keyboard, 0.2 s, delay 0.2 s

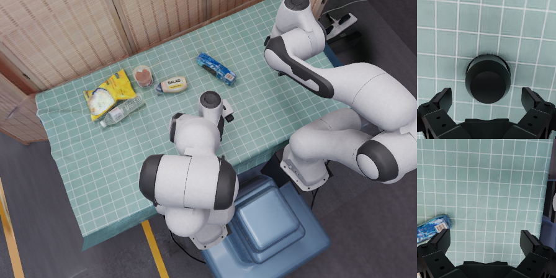R 249 1059 615, 1 100 -2, 45 -2 -89, 85. L 7 1270 423, 0 100 1, 50 1 -86, 85. Camera 1368, 0 96 29, 100 0 0

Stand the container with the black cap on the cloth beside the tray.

L> f17
